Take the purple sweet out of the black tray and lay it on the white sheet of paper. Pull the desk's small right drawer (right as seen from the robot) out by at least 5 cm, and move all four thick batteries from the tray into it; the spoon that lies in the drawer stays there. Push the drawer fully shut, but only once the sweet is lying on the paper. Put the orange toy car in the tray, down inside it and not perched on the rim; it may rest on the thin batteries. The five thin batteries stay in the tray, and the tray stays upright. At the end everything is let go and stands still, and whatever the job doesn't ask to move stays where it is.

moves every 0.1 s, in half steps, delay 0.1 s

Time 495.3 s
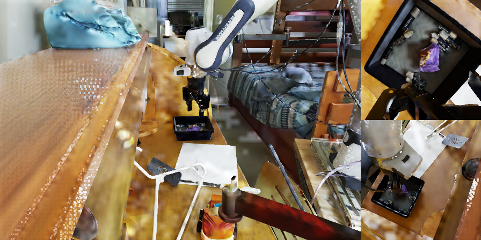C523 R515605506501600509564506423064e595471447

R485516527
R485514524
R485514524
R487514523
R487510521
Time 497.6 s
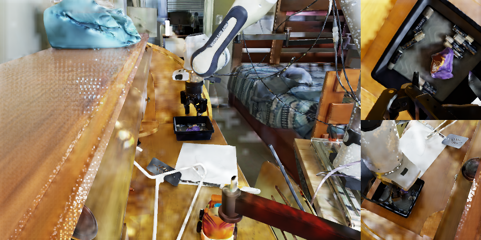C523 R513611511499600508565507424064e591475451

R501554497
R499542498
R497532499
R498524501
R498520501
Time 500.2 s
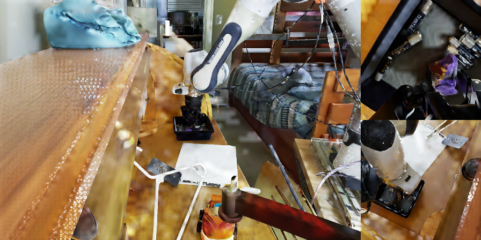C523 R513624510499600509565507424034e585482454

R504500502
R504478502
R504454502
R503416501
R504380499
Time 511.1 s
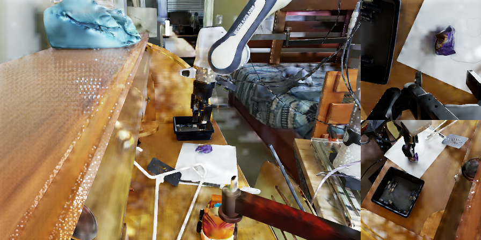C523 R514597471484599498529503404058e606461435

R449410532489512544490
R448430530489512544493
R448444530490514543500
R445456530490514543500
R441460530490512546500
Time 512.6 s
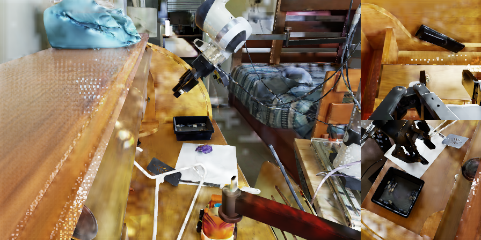C523 R493574483428569495509503400048e610459437

R460492512492502517500
R461492514492502517500
R466494514495500513500
R469498511495500511500
R474500508496500508500
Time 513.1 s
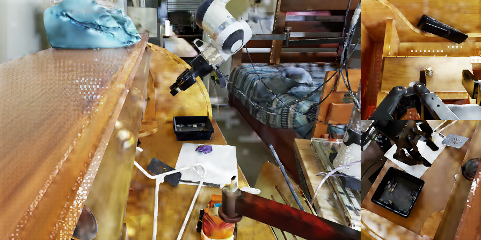C523 R490572485423564495508502400048e610460438

R476500507496500508500
R477500506494500506500
R477500506494500506500
R480502506496500505500
R487502506
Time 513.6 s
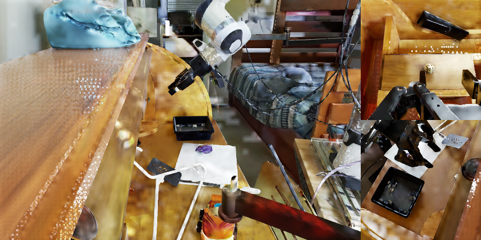C523 R488572485422562494507500400048e609460439

R492502503
hold
hold
R502498496
R503498498
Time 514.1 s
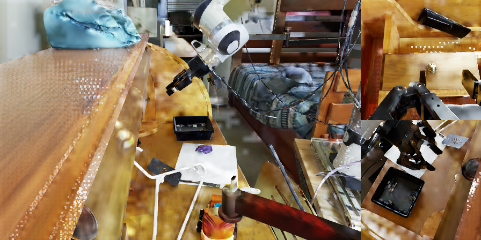C523 R486572486421562494508500400048e608461440

R504498499
R504498499
R504498499
R504498499
R504498499
R504498499
R504498499
R504498499
R504498499
R504498499
R504500499
R504500499
R504500499
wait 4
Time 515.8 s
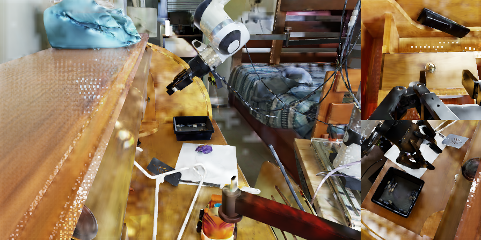C523 R487572485421562494507500400048e607461441

hold
R482512502
R467522505
R443534509
R426546512
R422550514
R424550513
R430544514
R437536514
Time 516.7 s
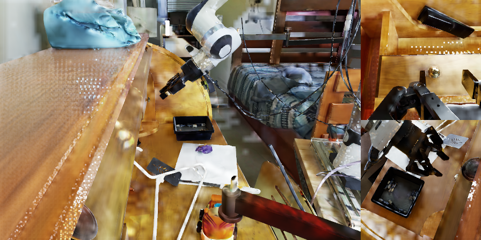C523 R479577486422562493508499400048e601465444

R446528513
R452524508
R457520507
R458520506
R459520504
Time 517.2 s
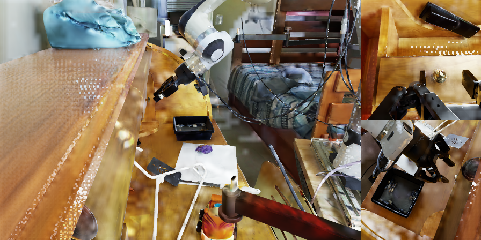C523 R473579487421561493508500400048e597469446

R459520504
R463520503
R469518504
R476516504
R479516505
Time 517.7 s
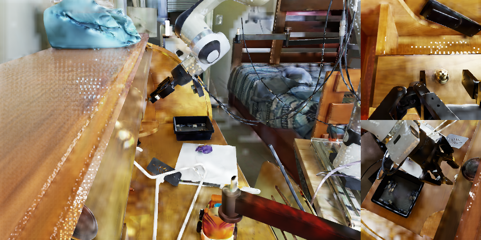C523 R470580487421561493508500400048e595470447

R481514503
R481514503
R482514502
R487510502
R492506503
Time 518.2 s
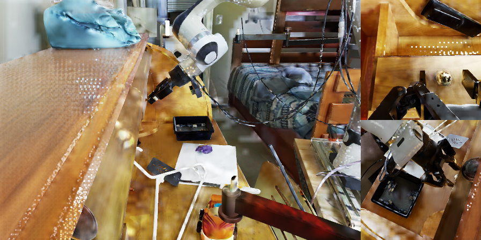C523 R469582487421562494508500400048e593472447

hold
R501496502
R503496501
R504496499
R506496498
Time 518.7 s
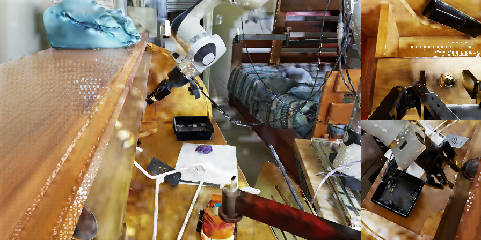C523 R467582487421562494507500400048e592473448

R506496498
R505496497
R505496497
R505496497
R505496497
R505496497
R505498497
R505500497
R505500497
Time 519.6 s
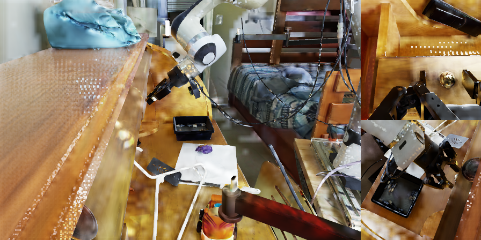C523 R468582488421562494507500400048e592472448

R503500498
hold
hold
hold
hold
R499500498500500500460
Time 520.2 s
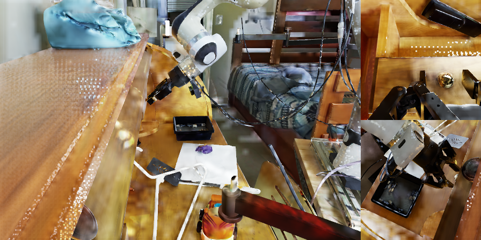C523 R468582487422562494507500400048e593472447

R499500498500500500460
R499500498500500500460
R498500501500500500463
R499500503500500500472
R500502507500502500478
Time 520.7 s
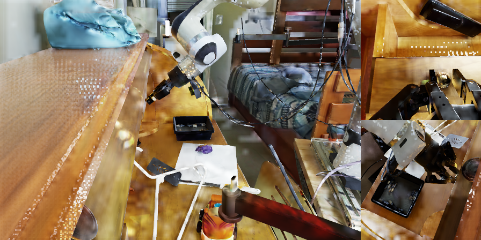C523 R468582486422562494508500400023e593472447

R500502507500502500478
R500502507500502500478
R500502507
R500502507
R500502507
R500502507
R524502508
R548502511
R578502512
R601502514
R589500514
R588500513
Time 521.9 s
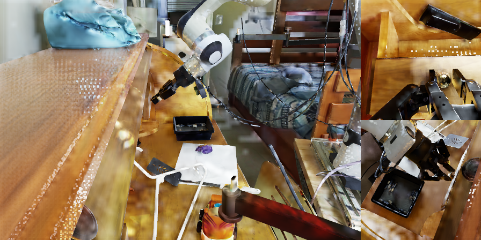C523 R476582487422562494507498400023e597469446

R581500513
R576500512
R566500511
R558500511
R550500510
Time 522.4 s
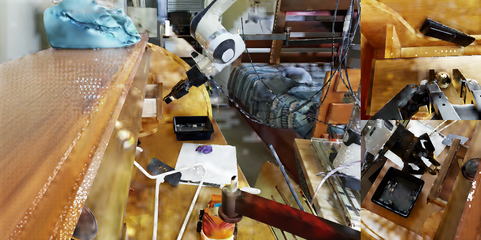C523 R487582488422563494506498400023e603465444

R543500510
R538500510
R536500510
R533500509
R533500509
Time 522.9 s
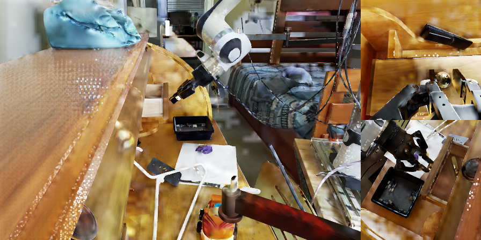C523 R492582488422563494506498400023e605463443

R528500510
R523500509
R517500508
R513500508
R512500507
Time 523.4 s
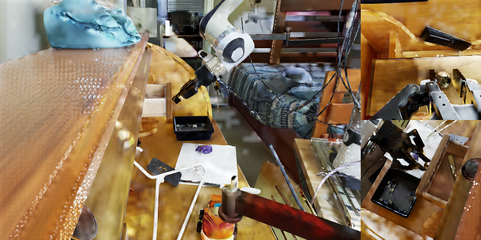C523 R494582488422563494506498400023e607462442

R510500508
R507500507
R507500507
R507500507
R507500507504498502538
R507500507504498502538
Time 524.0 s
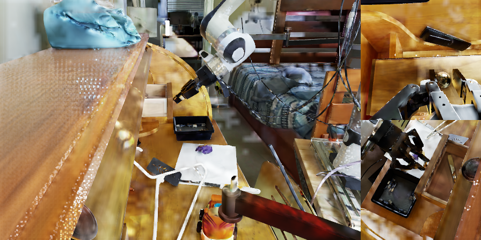C523 R495582488422562494506498400023e607462443

R506500508504498502537
R501498497504496502529
R493496490501496502521
R490496482499496503513
R490496482498498501505
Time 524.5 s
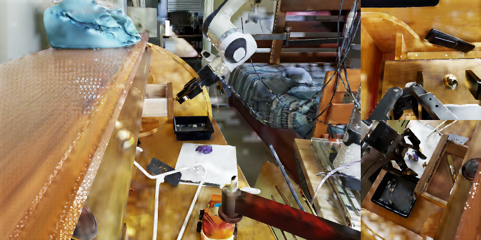C523 R496582491422562495506500400061e607462443

R493496486
R495498489
R498498494
hold
hold
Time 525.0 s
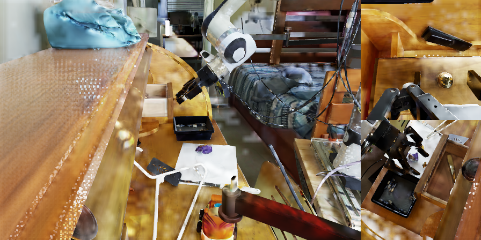C523 R495582489421562494507500400061e608462443

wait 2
R519502511
R539504522
R556518540499500496500
R566532552500498493500
R559534547502494492500
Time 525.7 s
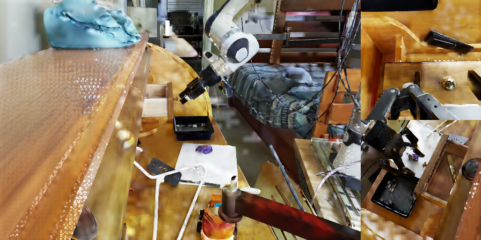C523 R500583492422563496506500400061e608461443

R544554547500494486500
R527570544499492481500
R515580540499492477500
R500596543499494477500
R489606551500496478500
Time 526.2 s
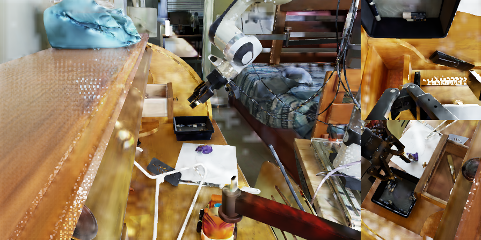C523 R509593499429571493510500400061e607464447

R481604551501498480500
R476604550502498482500
R473598545502498484500
R471586539503498486500
R473576535503500486500
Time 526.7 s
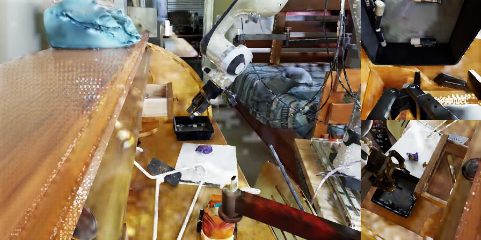C523 R507607503436576492512500401061e599471454

R475562531502500489500
R479552529502500489500
R482546527502500492500
R484542526502500492500
R485542524502500492500
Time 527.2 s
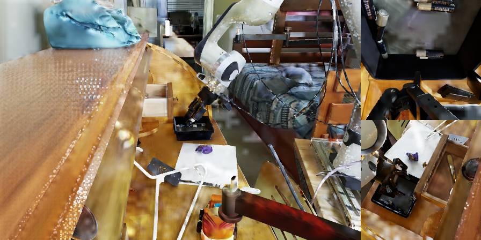C523 R505613505439578492512499401061e594476457

R487542523502500492500
R488542522502500492500
R488540522503500493500
R490534521503500493500
R492528520503500493500
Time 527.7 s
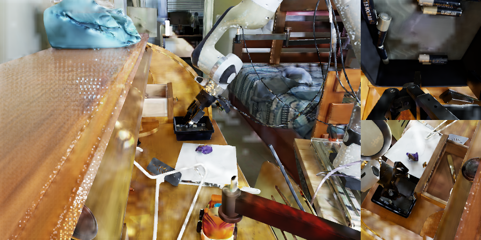C523 R503617506440580492513499401061e592479458

R493524519503500493500
R494522516
R494520516
R496522515
R495520513
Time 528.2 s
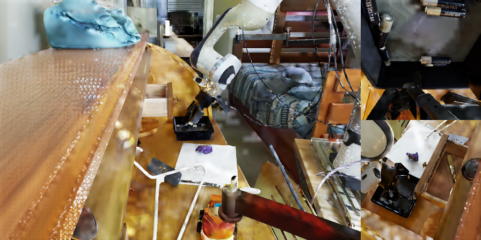C523 R503618507441581492513500401061e591480459

R497516509
R497508507
hold
hold
R502494499
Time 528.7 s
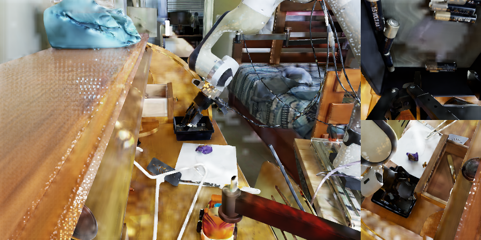C523 R502620509442581493513500401061e589482459

R502496496
R502496496
R502496496
R502496496
R503496498
R503496498
R503496498
R503496498
R503496498
R503496498
R503496498
R503498498
R503498498
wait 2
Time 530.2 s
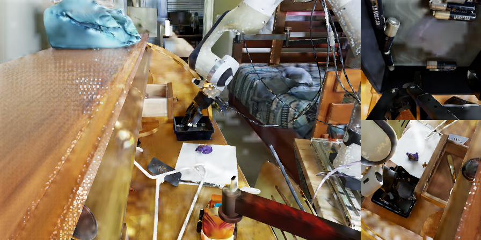C523 R503620509442581493513500401061e589482459

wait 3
R490514500
R484524498
R482526498
R477534498
R471536500
R469536504
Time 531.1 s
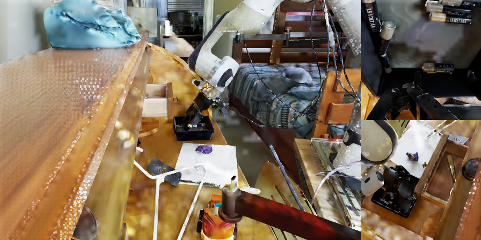C523 R503621507443582492513499401061e589482459

R470532506
R470532509
R470532509
R470532509
R470534509
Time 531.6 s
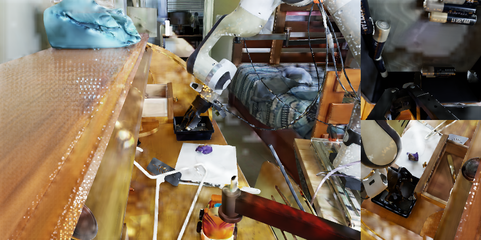C523 R500624507443582491513498401061e587485460

R474530508
R477524508
R480520509
R481516511
R482516510
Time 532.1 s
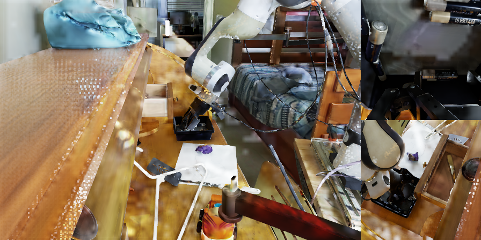C523 R499626507443582491513498401061e586487461

R482516510
R486516507
R489514505
R495508503
hold
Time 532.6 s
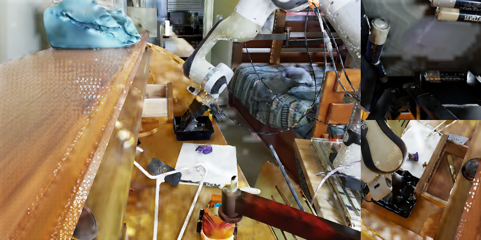C523 R497628508442581492512500401061e585488461

hold
hold
hold
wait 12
R503498498500500500460
R503498498500500500460
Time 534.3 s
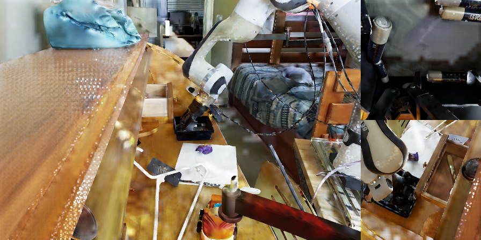C523 R497628508442581493513500401058e584489461

R503500498498500501460
R502502499500500500460
R502502499500500500460
R502502499500500500460
R502502499500500500460
